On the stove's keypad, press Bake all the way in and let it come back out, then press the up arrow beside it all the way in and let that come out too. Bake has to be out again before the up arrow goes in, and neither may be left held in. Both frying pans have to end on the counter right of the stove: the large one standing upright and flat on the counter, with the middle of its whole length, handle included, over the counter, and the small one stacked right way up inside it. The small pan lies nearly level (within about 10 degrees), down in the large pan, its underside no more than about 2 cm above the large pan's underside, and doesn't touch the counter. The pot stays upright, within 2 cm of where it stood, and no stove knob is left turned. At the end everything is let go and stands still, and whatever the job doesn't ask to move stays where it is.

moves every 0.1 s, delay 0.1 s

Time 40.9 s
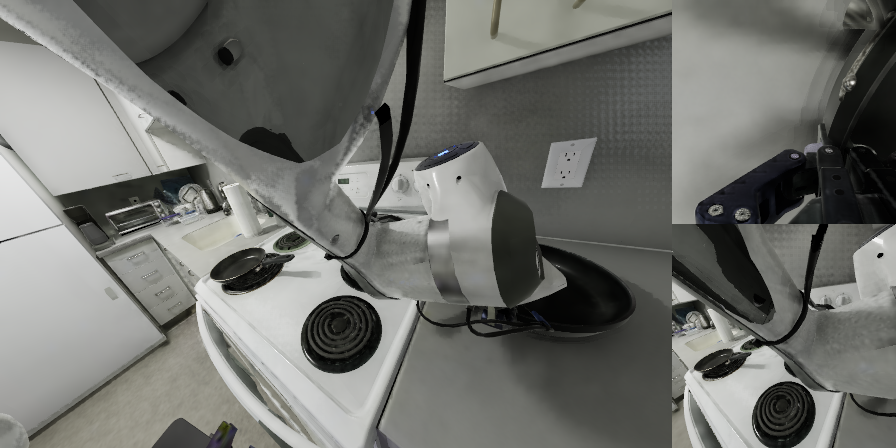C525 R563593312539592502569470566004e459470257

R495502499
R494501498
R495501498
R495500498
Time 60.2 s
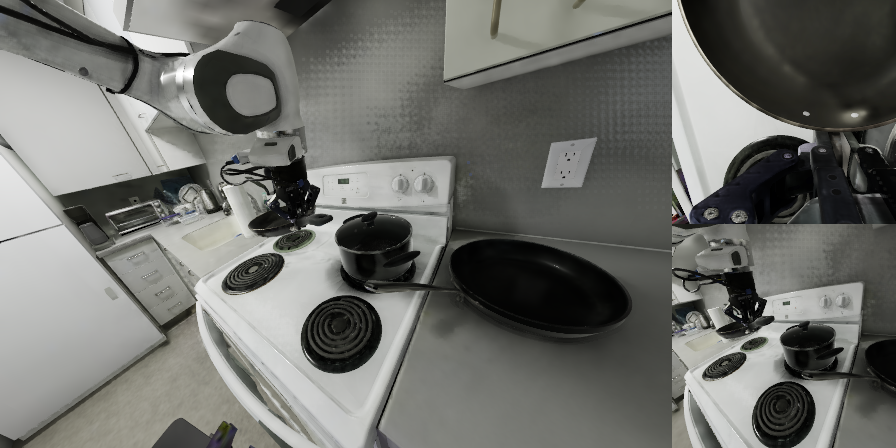C525 R467546359485597517580502559011e416458246

R529487468498515498490
R531488467498516498490
R536488464497517498490
R530490467497515498490
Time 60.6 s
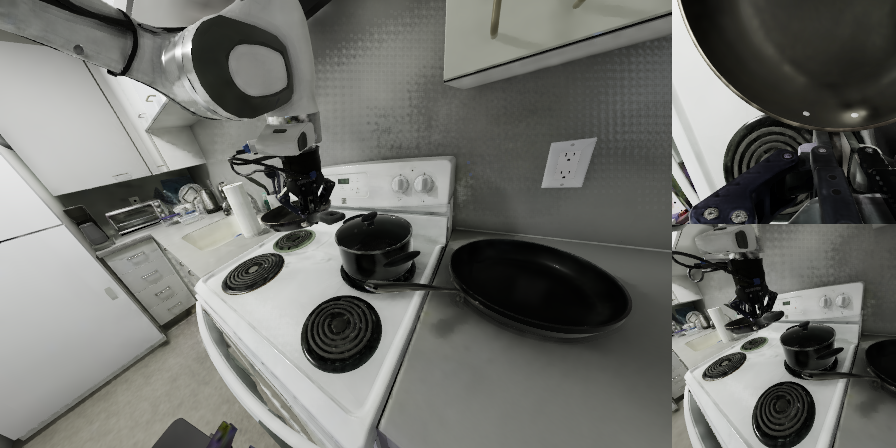C525 R477543353487597520587502549011e415458244

R532492467497515498490
R533493467496516498490
R538493465496517497490
R531493469496514497490
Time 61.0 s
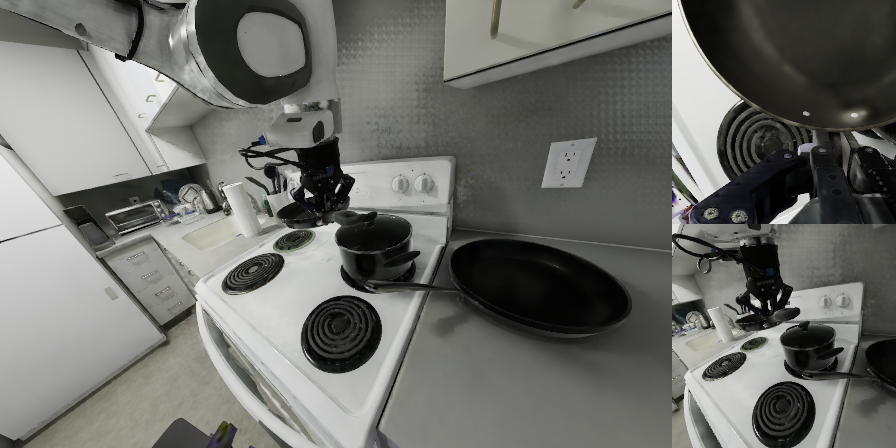C525 R487542346489597521593502538011e415458243

R533493469497515498490
R535493470497516498490
R540494469497517498490
R534494474497515498490
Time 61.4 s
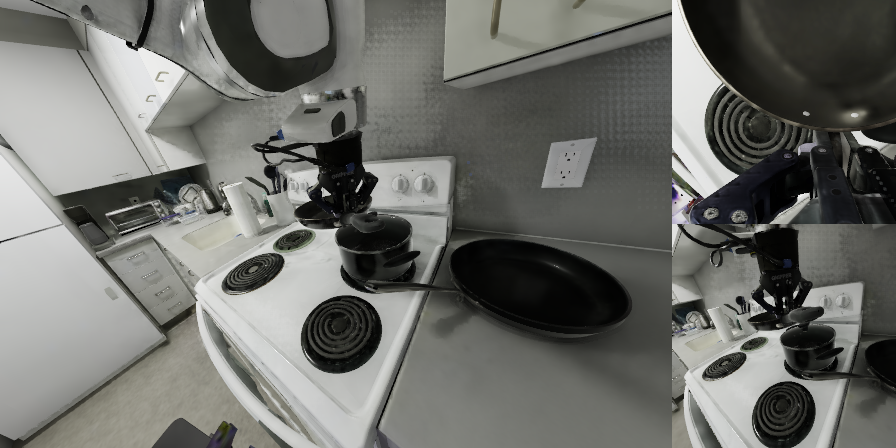C525 R497541339492597521597503526011e416458243

R536495475497515498490
R539496477496516498490
R545496476496518498490
R539498481496515498490
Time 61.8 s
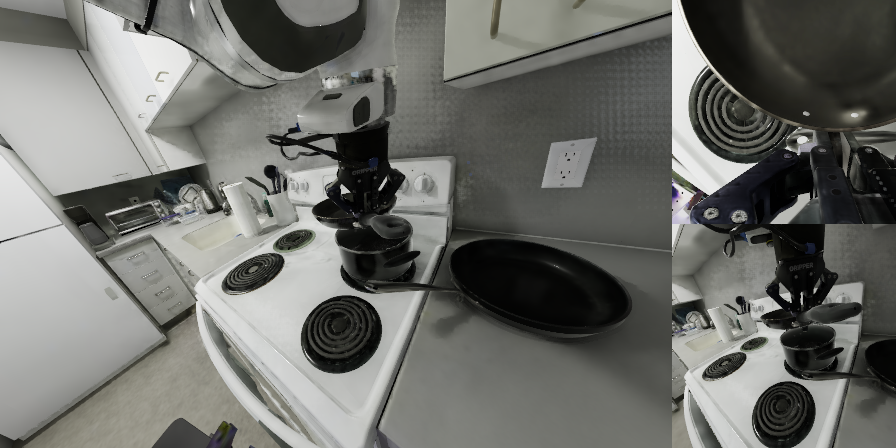C525 R507540332495597522599502513011e417458243

R542499482497515498490
R544500482497516498490
R541499484497514498490
R545501483497515498490
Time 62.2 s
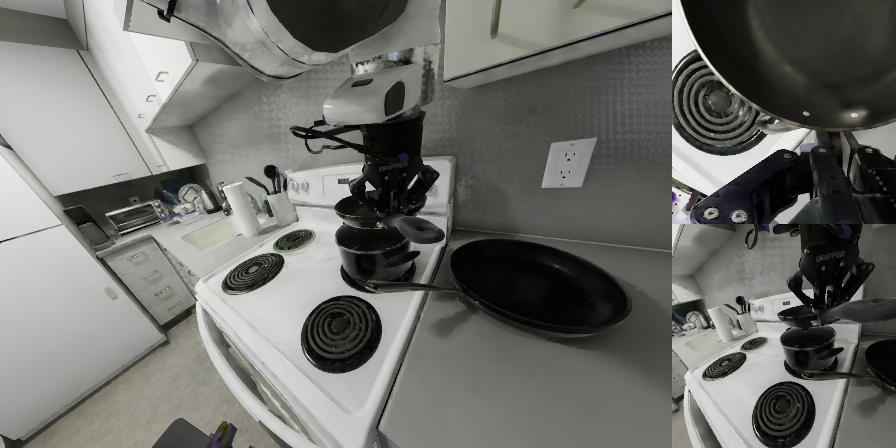C525 R517540326498598522600502501011e420458244

R548502482497516498490
R550504482496517498490
R552508483496518499490
R553511485496519499490
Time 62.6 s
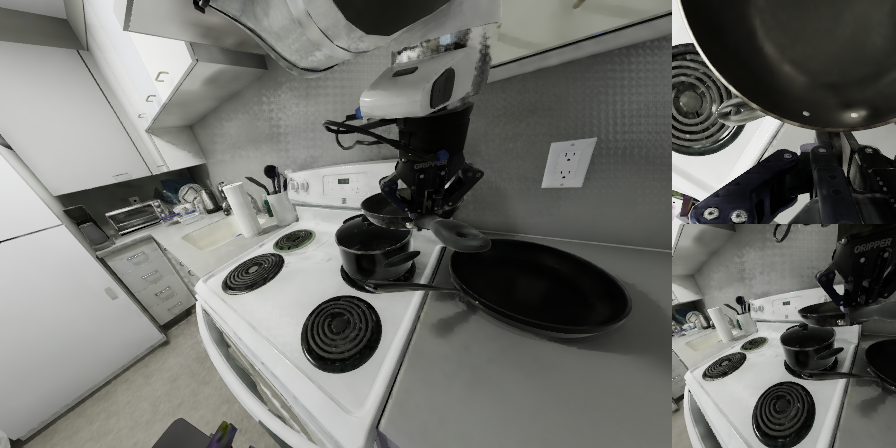C525 R529541321500598521599502487011e426458246

R549512488497518499490
R548516490497518498490
R548518491497519498490
R543517492496517498490
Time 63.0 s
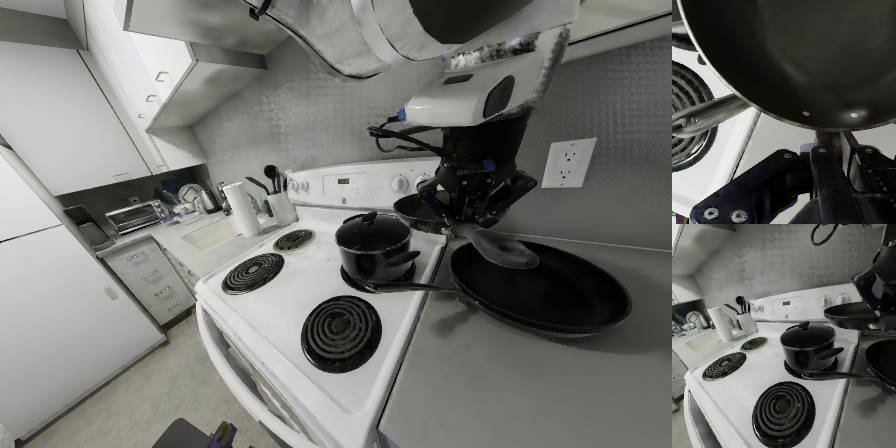C525 R541545318503598520596503472011e434460249

R543520494496517499490
R543523495496517499490
R537519497497514498490
R538522497497515498490
